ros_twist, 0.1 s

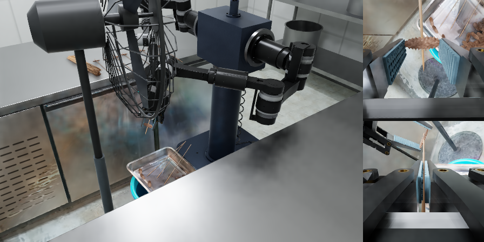R 417 -30 741, 40 68 -61, 31 -73 -61, 1. L 498 50 704, 14 -33 -93, -73 60 -32, 42. Camera 1024 1099 1522, -46 -69 -56, -83 56 0

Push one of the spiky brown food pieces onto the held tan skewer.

right_twist: {linear: {x: 0.000, y: 0.000, z: 0.000}, angular: {x: 0.00, y: 0.00, z: 0.00}}
right_gripper: {position: 0.000}
left_twist: {linear: {x: -0.005, y: -0.006, z: 0.004}, angular: {x: 0.00, y: 0.00, z: 0.00}}
left_gripper: {position: 0.042}
